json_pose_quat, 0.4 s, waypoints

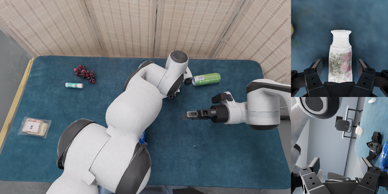R 411 -185 212, 0 100 1, 16 1 -99, 70. L 606 -155 20, 0 0 -100, -97 -25 0, 60. Camera 228 -5 880, 38 -2 -92, -6 -100 0
{"right": {"position": [0.411, -0.185, 0.212], "rotation": [0.708, -0.702, -0.054, -0.055], "gripper": 0.070}, "left": {"position": [0.606, -0.155, 0.020], "rotation": [0.002, 0.790, -0.613, -0.001], "gripper": 0.060}}

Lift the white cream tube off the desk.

{"right": {"position": [0.411, -0.185, 0.213], "rotation": [0.706, -0.704, -0.058, -0.056]}, "left": {"position": [0.605, -0.155, 0.022], "rotation": [0.000, 0.789, -0.615, -0.002]}}
